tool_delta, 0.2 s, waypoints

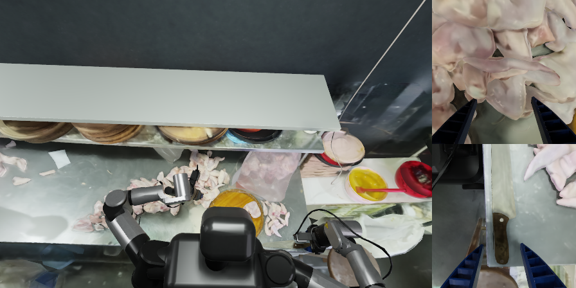R 461 1204 224, -18 98 1, 1 -1 100, 45. L -93 1225 473, 12 95 29, 96 -3 -29, 68. Camera 1280, 2 84 55, 100 -2 0

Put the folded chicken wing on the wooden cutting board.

R500500500500500500501 L499501506500500500499
